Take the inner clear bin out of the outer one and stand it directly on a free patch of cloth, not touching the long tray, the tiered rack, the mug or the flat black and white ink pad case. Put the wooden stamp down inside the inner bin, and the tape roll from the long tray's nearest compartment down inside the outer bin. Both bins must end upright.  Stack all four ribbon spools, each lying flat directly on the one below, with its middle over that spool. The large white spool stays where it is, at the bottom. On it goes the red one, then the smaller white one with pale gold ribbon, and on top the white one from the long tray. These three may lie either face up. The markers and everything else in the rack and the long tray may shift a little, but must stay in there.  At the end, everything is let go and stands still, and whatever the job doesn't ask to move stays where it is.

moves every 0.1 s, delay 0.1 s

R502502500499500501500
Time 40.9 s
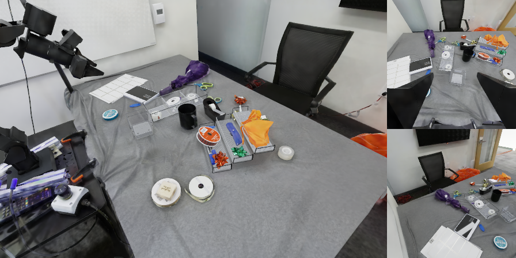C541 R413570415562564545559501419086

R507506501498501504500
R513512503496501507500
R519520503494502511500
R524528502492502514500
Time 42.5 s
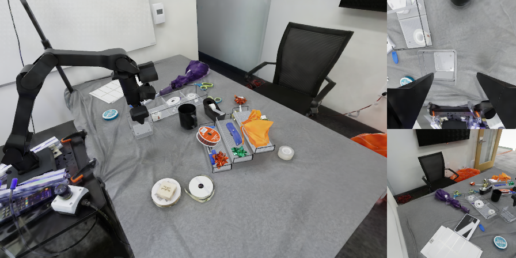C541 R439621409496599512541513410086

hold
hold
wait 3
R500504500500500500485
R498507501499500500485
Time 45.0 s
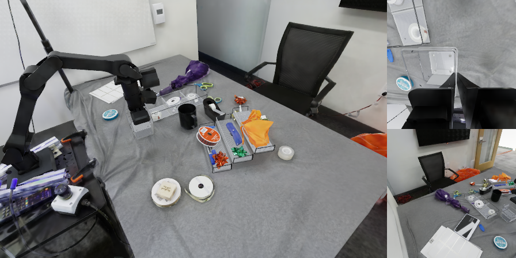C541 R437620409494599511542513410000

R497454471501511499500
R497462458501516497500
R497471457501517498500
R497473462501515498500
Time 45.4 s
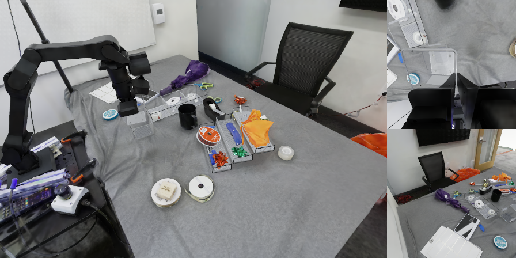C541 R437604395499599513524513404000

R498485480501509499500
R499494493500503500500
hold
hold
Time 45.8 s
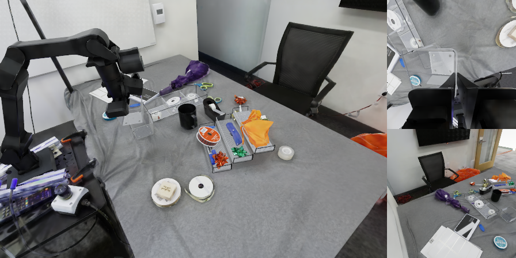C541 R436600390501599513517513402000

hold
hold
R501505497
R504515489
R506530478
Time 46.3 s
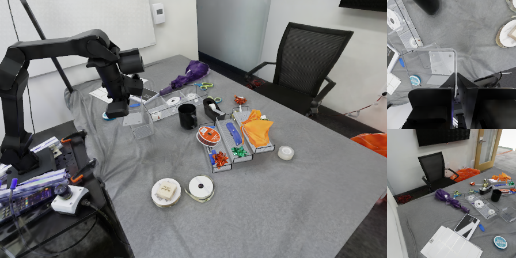C541 R436603389501599513517513402000

R506541469499500501500
R502548463499500502500
R497549463
R492547465499500502500
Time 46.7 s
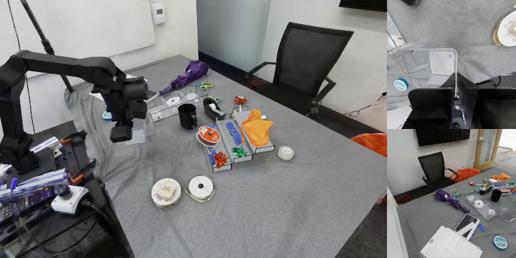C541 R437620375499599513516513402000

R491537473
R493522483
R497509493
hold
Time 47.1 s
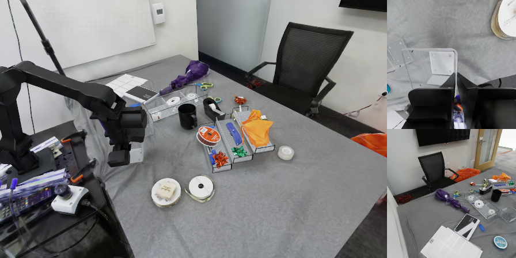C541 R434631367498599513516513402000

hold
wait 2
R500504501
R500509500
R500511500
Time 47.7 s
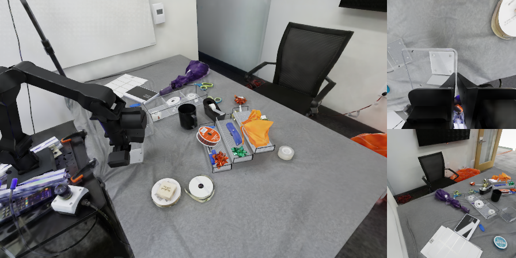C541 R434632368498599512517513402000

R500511500
R500509500
R500507500
R499504500500500501526
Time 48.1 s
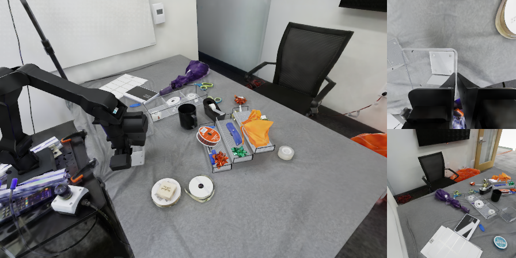C541 R434635368498599512517513402000

R499502500500500501526
R499502500500500501519
hold
hold
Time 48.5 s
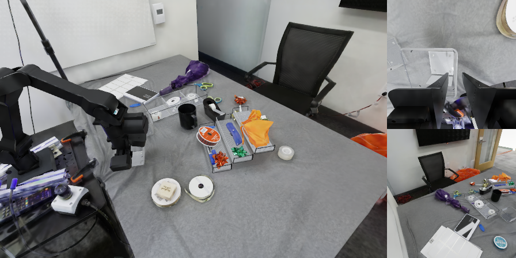C541 R434636368498599513517513402026

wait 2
R501489498
R501479496
R504480495500500500518
R505488495500500500518
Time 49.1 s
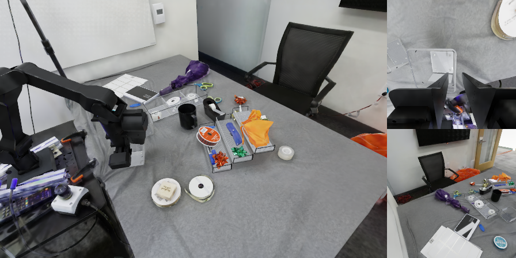C541 R435630366497599513516513402036

R507492495500499499523
R506493495500500500512
R506493494500500500520
R506494495500500500512
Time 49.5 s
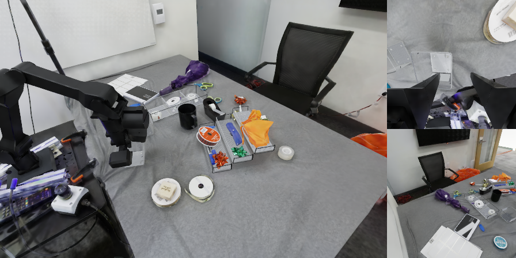C541 R437627364498599513517513402065

R504497497500500500507
R502499499
hold
hold
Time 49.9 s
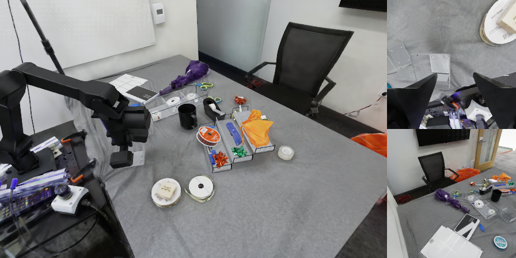C541 R439626363498599513517513402072

hold
R505500497499502499500
R518502488497508497500
R535506477495516495500
R548508467494523493500
R552510460493526491500
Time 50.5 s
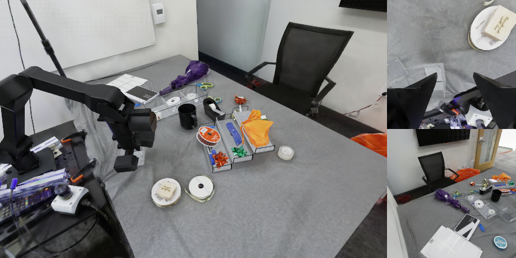C541 R451629356505600506499507400072

R551510456494527490500
R544510458495525490500
R534508465496521492500
R521505478497513495500
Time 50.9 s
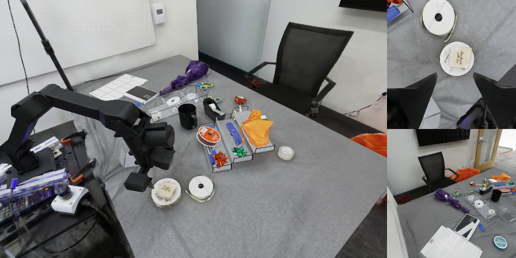C541 R468633339518598494466500406072

R508502491499505498500
R501501498
hold
hold
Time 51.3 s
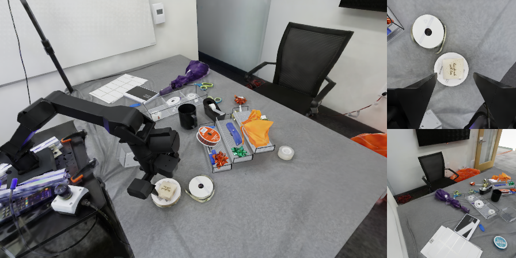C541 R470634337519598492461500408072

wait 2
R502505501
R502510501500499500500
R502513502500498500500
R502514501500497500500
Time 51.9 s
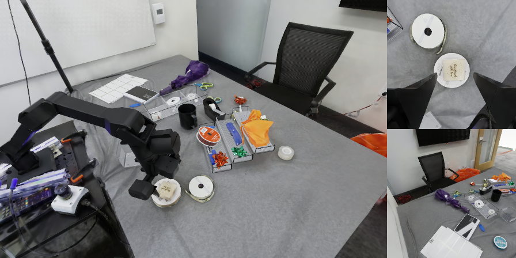C541 R471637337519598492463500407072

R503513501500498500493
R502513500500499501493
R502512500
R503511500
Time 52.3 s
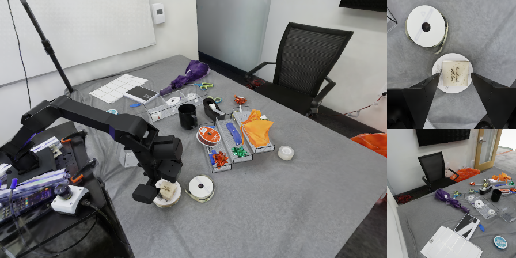C541 R471642338519598493465500406066

R502506500500500499470
R501502500500500500471
R500501500500500500486
R500500500500500500491
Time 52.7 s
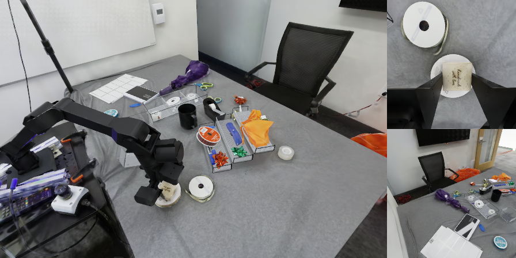C541 R472644337519598493465500406046

R499501500500500500491
R500500500500500500491
R498490502500499500490
R496481504499497500490
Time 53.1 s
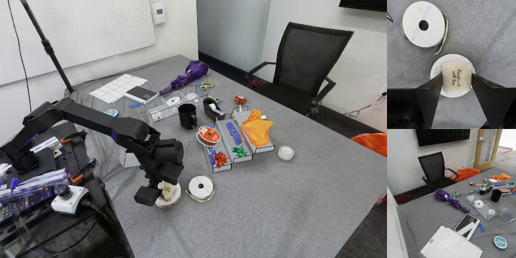C541 R472643337519598493465500406046

R490474510499492500490
R485473516500487500490
R483476518500486501490
R485478517500487500490
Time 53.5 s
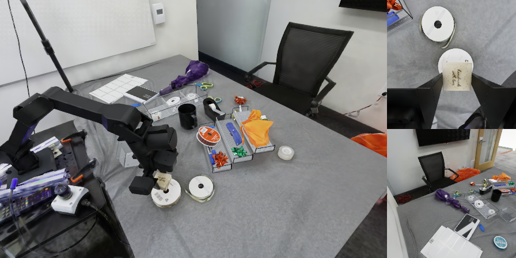C541 R467632343520598496479500402046

R491487509500493500490
R496496502
hold
hold
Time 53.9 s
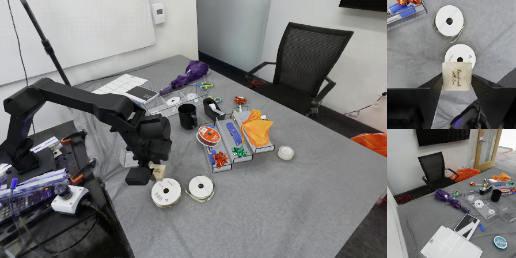C541 R465629345520598497485500401046

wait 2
R499499504500499500490
R494498513500497500490
R487496525500495500490
R480495536500492500490
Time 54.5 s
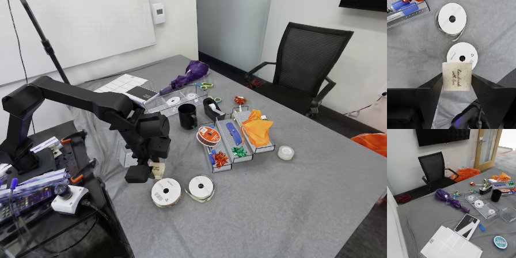C541 R462628350520598498489500401046

R474495541500490500490
R467496544500489500490
R462497543500489500490
R459499540500489500490
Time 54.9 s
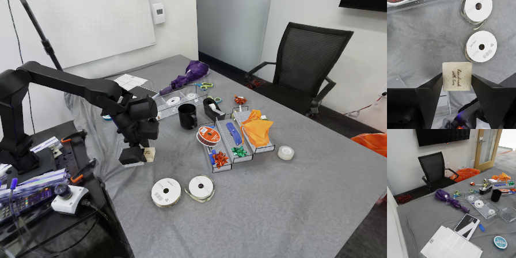C541 R450626367520598501503500400046

R460502534500490500490
R463503528500491500490
R471503520500493500490
R482502511500496500490
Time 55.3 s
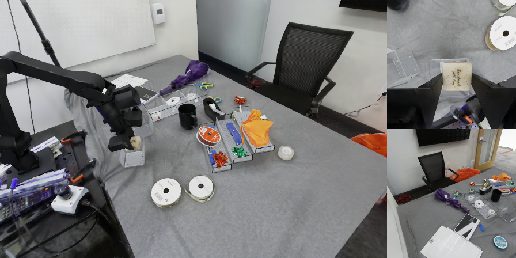C541 R435626378520598503516500401046

R492501504
hold
hold
hold
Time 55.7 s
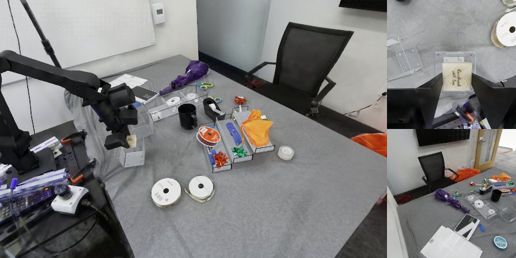C541 R433626379520598504517500401046

hold
R501505500
R500512500500501500490
R500514500
R500514500500501500490
R500514500
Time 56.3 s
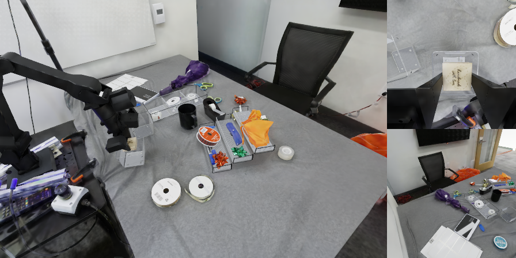C541 R433631379521598504516500401046

R500515500
R500515501
R500514501
R500514500
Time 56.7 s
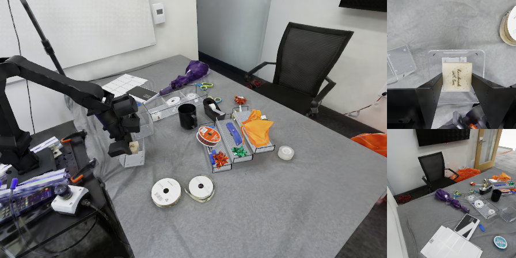C541 R433637379521598504516500401046

R500514499
R500514500
R500515500
R500514500
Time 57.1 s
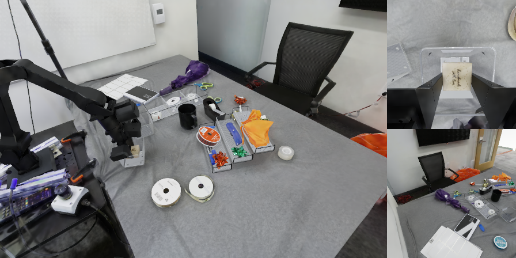C541 R433642379521598504516500401046

R501513500
R500510500
R500508500
R500505500500500501514
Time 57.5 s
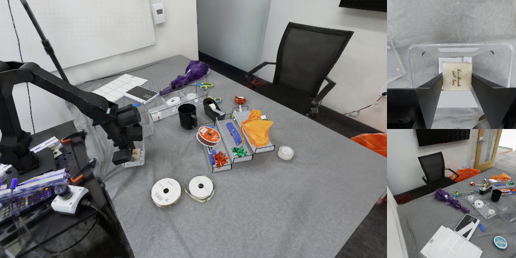C541 R433646379521598504516500401046

R500502500500500501510
R500500501500500500507
hold
hold
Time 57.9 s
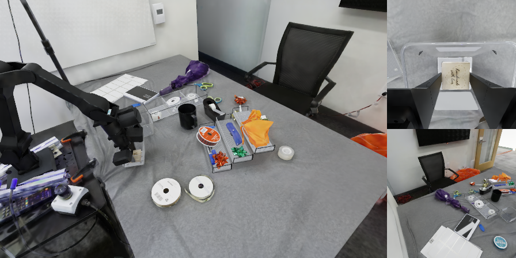C541 R433647379520598504516500401056

hold
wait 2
R499486499
R498473499
R500461500501501499500
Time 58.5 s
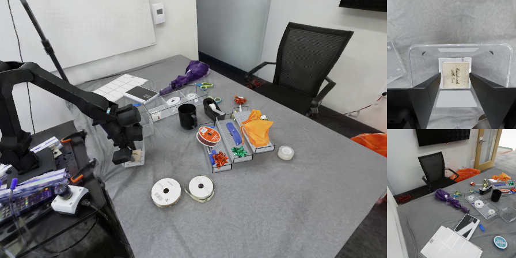C541 R433642379520598504516500401056

R500457500501502499500
R511465504506507497506
R520476506511511496506
R525481508513513495509
